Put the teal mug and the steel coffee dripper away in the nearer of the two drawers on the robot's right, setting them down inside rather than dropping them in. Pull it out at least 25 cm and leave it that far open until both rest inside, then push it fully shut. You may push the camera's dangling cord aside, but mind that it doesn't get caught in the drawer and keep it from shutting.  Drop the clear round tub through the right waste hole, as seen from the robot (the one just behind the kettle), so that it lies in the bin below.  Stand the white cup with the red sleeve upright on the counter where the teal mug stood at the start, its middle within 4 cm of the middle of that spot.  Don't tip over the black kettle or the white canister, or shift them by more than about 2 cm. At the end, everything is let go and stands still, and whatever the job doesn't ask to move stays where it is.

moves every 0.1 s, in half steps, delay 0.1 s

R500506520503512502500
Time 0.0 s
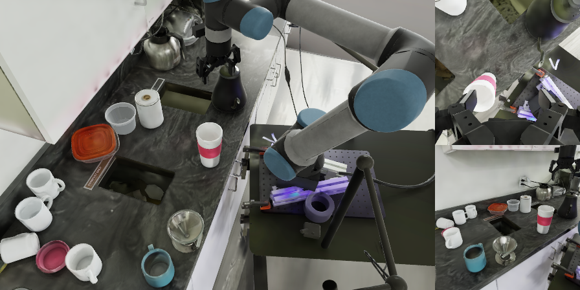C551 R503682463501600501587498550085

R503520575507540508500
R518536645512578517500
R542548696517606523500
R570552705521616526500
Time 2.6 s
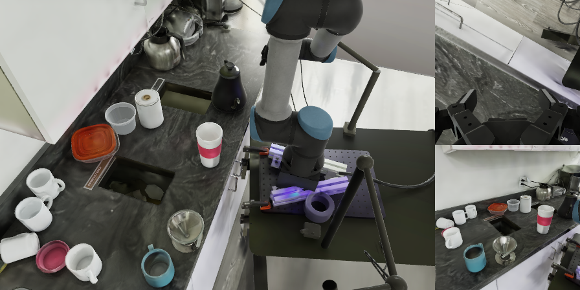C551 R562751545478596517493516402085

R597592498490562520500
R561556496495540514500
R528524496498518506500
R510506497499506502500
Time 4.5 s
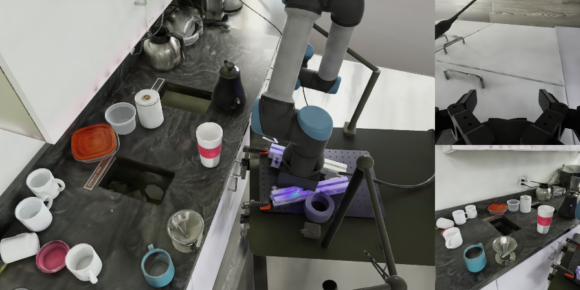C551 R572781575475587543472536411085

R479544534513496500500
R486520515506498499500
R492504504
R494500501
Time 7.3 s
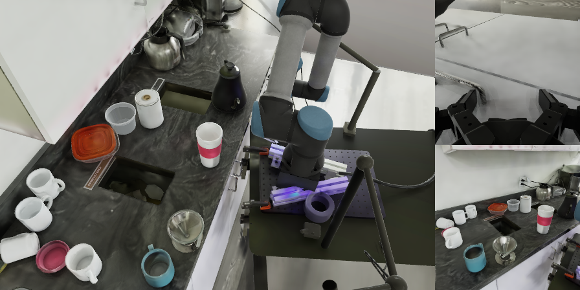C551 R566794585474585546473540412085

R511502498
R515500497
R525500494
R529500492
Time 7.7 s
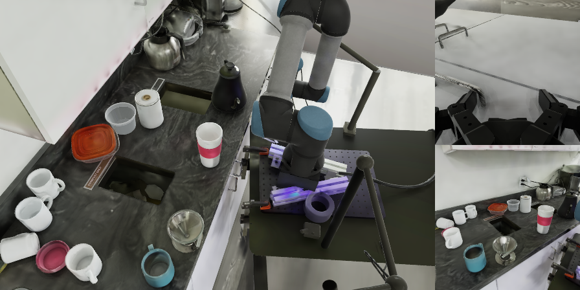C551 R567794584474585546473540412085

R536498490
R537498491
R538498489
R536498490
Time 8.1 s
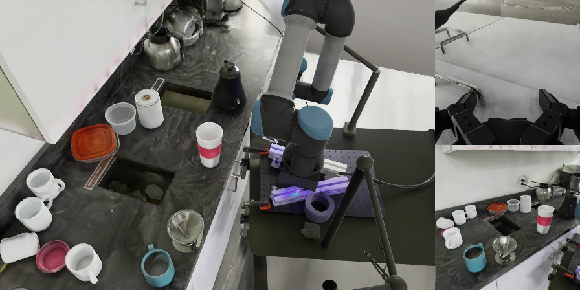C551 R573794582474585546474540412085

R528498493
R525498494
R525498494
R528498493
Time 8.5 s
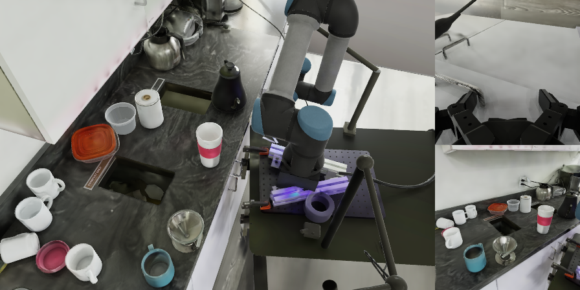C551 R576794581474585546474540412085

R528498493
R525496494
R525496494
R522496494
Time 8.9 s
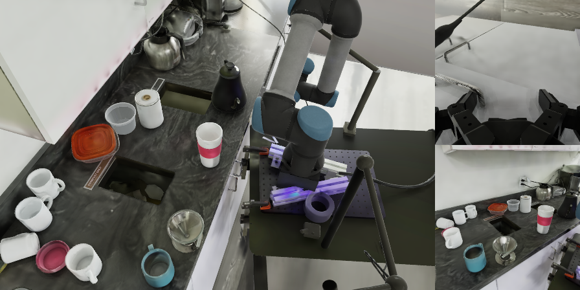C551 R579794580474585546474540412085

R521498496
R518498496
R515492494
R513486493
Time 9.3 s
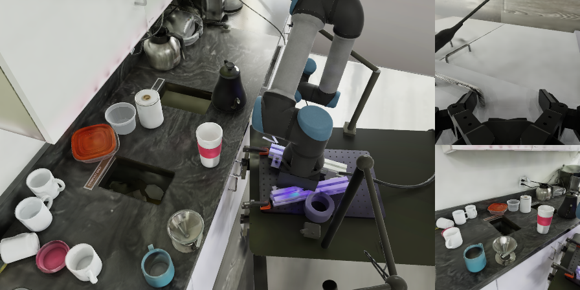C551 R580794580474585546474540412085

R514478488
R516474489
R514480491
R511490496
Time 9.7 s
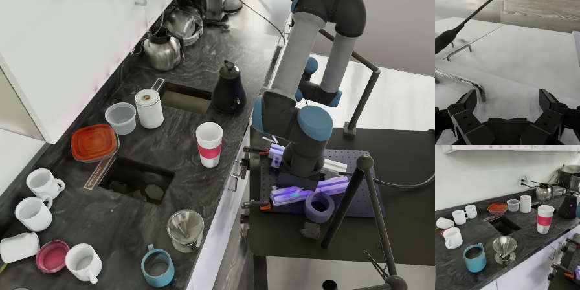C551 R582791578474585546473540412085

R508496499
R507496500
R507496500
R507496500
R504496501
R503498500
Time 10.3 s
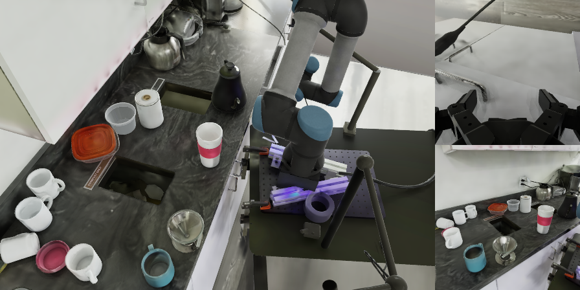C551 R582791578474585546473540412085

hold
R501482488
R500442454
R495398411
R488376377
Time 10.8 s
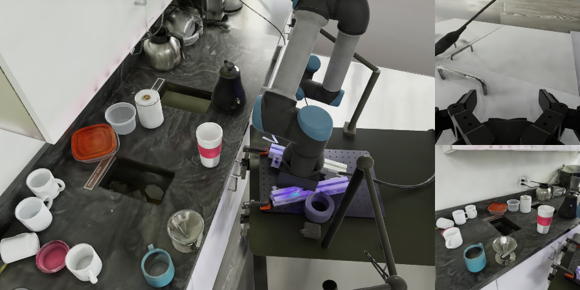C551 R582782570474585546473540412085

R479388376
R479424409
R488466456
R496492489
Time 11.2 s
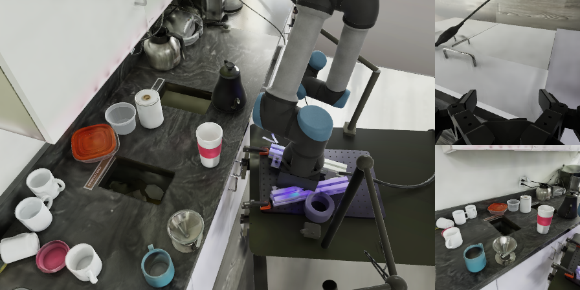C551 R579766553474585546473540412085

hold
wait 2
R476506499
R418518495
R367528486
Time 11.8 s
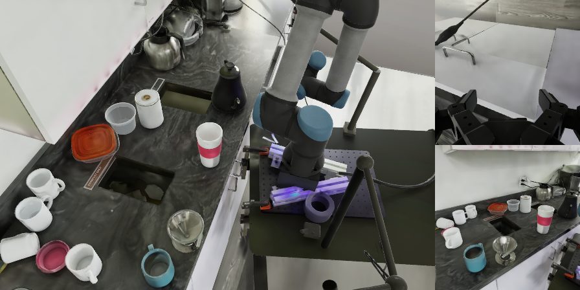C551 R571768553475585547473540413085

R372528483
R428516488
R476506495
R494502498
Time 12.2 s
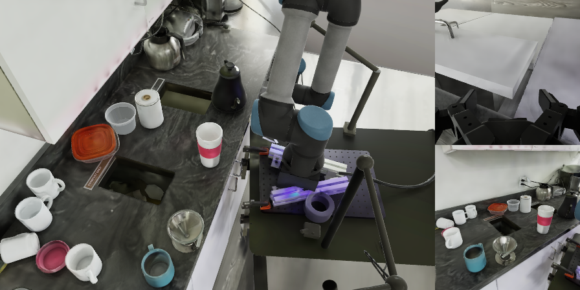C551 R559770551475585547473540413085

R494502498
R496502499
R496502499
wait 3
R498508503
R496516509
R494520511
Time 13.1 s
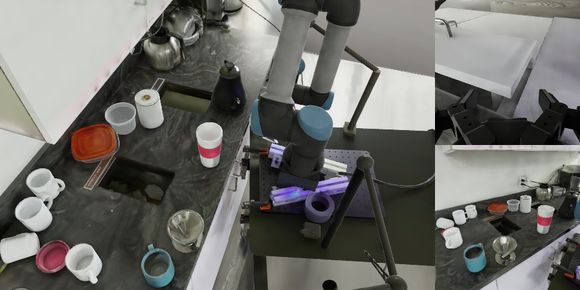C551 R558772552474585546473540412085

R494520511
R497516508
R500514507
R503508502
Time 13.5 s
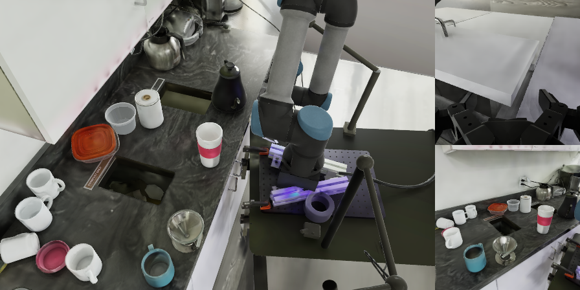C551 R558775553474585546473540412085

R504504501
R510500497
R516500495
R523500493
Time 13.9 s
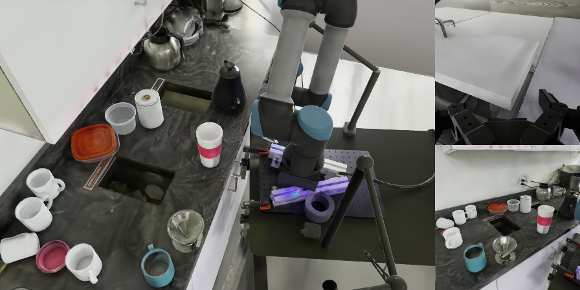C551 R559775553474585546473540412085

R529500492500500497500
R532500491
R533500490
R536498490498502499500
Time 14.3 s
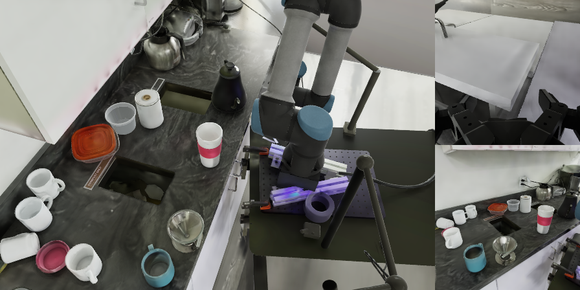C551 R563776551475585546475540412085

R536498490498502496500
R536498490
R536500490
R536498490498502499500
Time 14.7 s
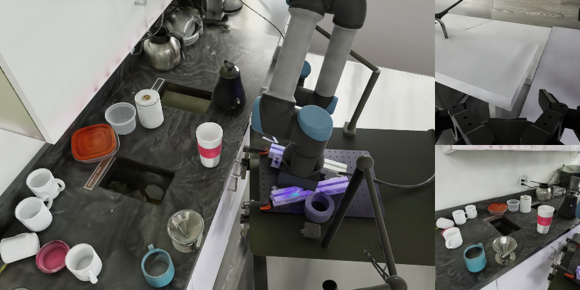C551 R569776549476586546475540412085

R536498490498502496500
R536498490
R537498488
R537498488500502497500
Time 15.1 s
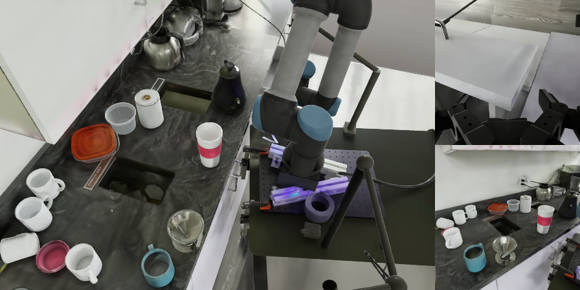C551 R574775548478587545476540412085

R536498490
R536500490498502496500
R536498490
R536498490
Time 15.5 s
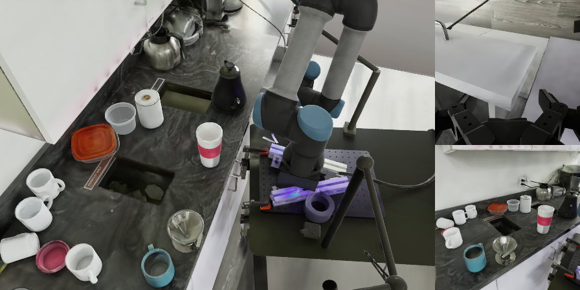C551 R579776546480587544476540411085

R537498488500502497500
R536498490
R536498490498502496500
R536498490
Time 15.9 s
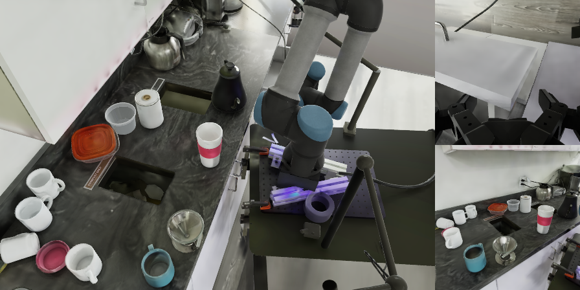C551 R584776544481588544477540411085

R536498490498502496500
R537498488
R536498490
R537498488500502497500
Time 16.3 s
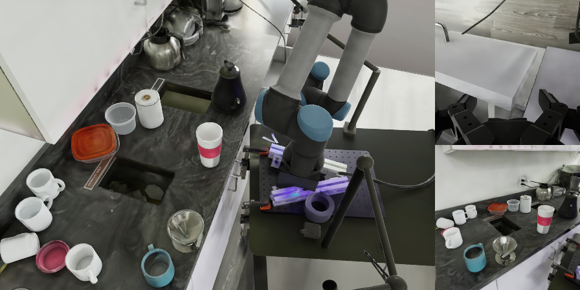C551 R589776542482588543477539411085

R536498490
R536496490498502496500
R536496490
R536496490498502496500
